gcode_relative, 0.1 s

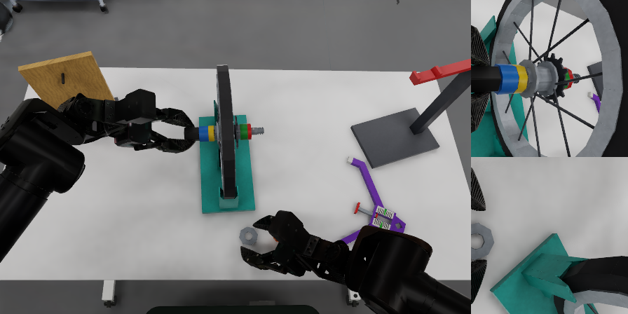R 342 -24 29, 35 62 -71, 87 -50 0, 54. L 535 113 163, 24 -71 -67, -96 -8 -27, 28. Camera 154 26 861, 43 -2 -90, 1 -100 3

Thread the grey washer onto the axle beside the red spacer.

T1 G91 G1 X1.6 Y0.7 Z-2.3 A0.0 B0.0 C4.1 S54.9
T2 G91 G1 X0.0 Y0.0 Z0.0 A0.0 B0.0 C0.0 S0.0
